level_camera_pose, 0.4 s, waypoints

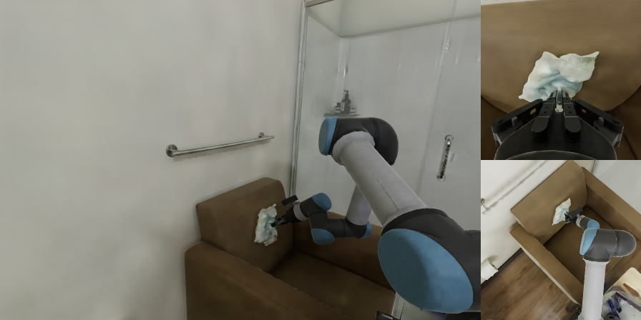R 178 562 1029, -57 64 51, 69 4 73, 10. Camera 448, 0 23 97, 100 -2 0
R544640507443564551569504573010

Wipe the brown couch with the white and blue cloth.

R547649505439562550570513570000
